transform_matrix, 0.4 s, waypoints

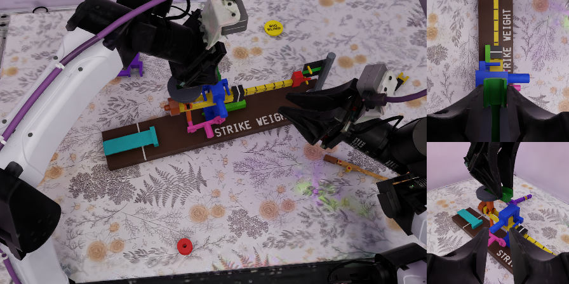R 266 -124 265, 56 81 17, 83 -56 0, 26. L 362 -4 231, 16 -73 -66, -98 -19 -2, 24. Camera -47 19 813, 42 -2 -91, -7 -100 -1
right matrix: -0.091 0.826 0.557 0.266 -0.141 -0.564 0.814 -0.124 0.986 -0.004 0.167 0.265; gripper: 0.026
left matrix: 0.110 -0.982 0.156 0.362 -0.654 -0.190 -0.732 -0.004 0.748 -0.022 -0.663 0.231; gripper: 0.024

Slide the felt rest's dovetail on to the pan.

left matrix: 0.117 -0.982 0.151 0.363 -0.653 -0.191 -0.733 -0.002 0.748 -0.013 -0.663 0.229; gripper: 0.000
